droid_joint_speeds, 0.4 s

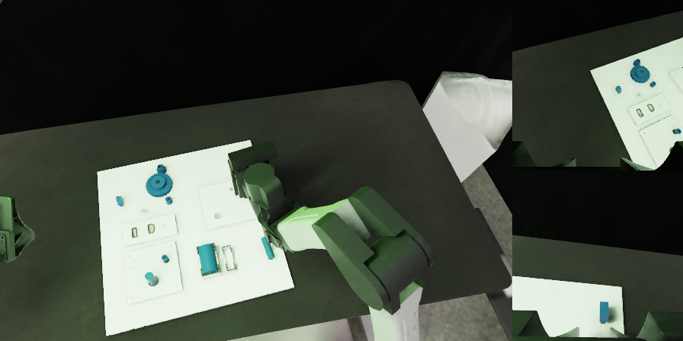R joints 27 116 52 46 17 5, 477 -65 42, 94 15 -30, 16 -99 1, 34. L joints 28 84 80 -54 32 38, 327 350 207, 64 -25 -72, -34 -94 2, 51. Camera 14 -4 827, 50 -9 -86, -19 -98 0

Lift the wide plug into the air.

[0.00, 0.06, 0.00, 0.06, 0.02, 0.00, 0.54, 0.00, 0.00, 0.00, 0.00, 0.00, 0.00, 0.32]
